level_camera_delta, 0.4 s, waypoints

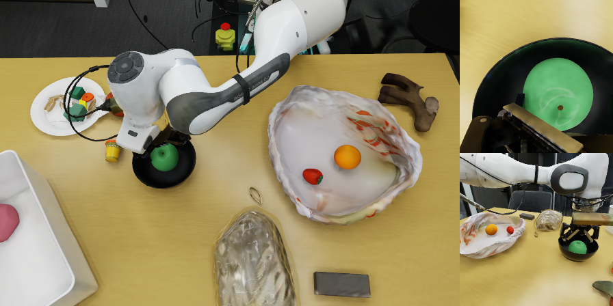R -172 760 399, 4 100 2, 93 -4 36, 84. Camera 818, 0 88 47, 100 0 0

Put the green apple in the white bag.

R491516501497500504500
